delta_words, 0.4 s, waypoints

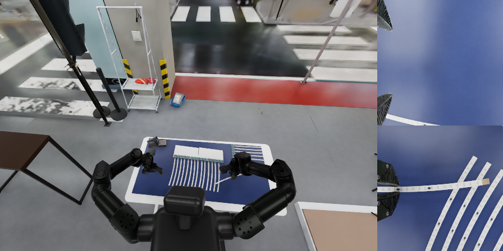R 318 1254 531, 0 100 0, -29 0 96, 9. L -294 1247 541, 0 100 0, 100 0 -3, 95. Camera 1308, -1 76 65, 100 2 0

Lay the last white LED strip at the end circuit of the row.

R left 25 near 9 cw 35 close 5 L right 0 tipaway 0
